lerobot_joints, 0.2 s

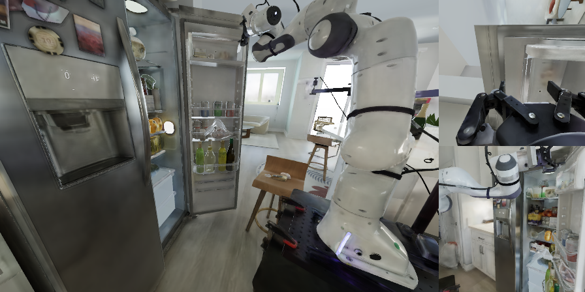R joints -21 12 -17 -71 -48 184 -42, 669 -399 1616, 80 -58 16, 13 -11 -99, 84. Camera 133 544 1203, 55 -77 -31, -81 -59 3
{"j1.pos": -21.4, "j2.pos": 12.5, "j3.pos": -17.2, "j4.pos": -70.6, "j5.pos": -47.6, "j6.pos": 183.6, "j7.pos": -41.7, "grip.pos": 95}

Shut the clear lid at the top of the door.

{"j1.pos": -23.3, "j2.pos": 13.8, "j3.pos": -14.8, "j4.pos": -69.1, "j5.pos": -44.8, "j6.pos": 183.2, "j7.pos": -44.4, "grip.pos": 95}
